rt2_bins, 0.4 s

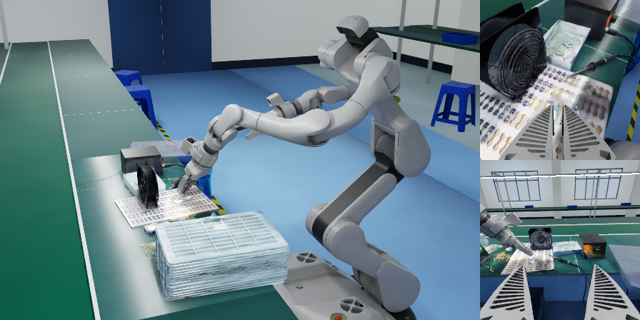R 348 -249 195, 95 2 -32, 1 -100 -3, 119. L 647 -83 51, 32 -48 -82, -84 -54 0, 16. Camera 1061 1690 833, -32 -88 -34, -94 34 0

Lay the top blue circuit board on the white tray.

0 128 128 128 128 128 128 2 145 152 146 121 125 173 183
